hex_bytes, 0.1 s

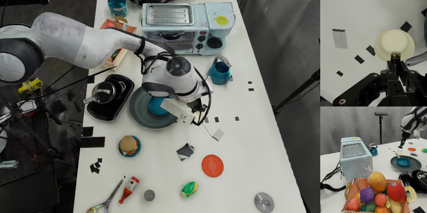R 154 826 415, 28 96 8, -76 18 63, 14. Camera 935, 0 89 46, 100 -1 0

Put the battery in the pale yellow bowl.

8037FE7F9800800800FFF
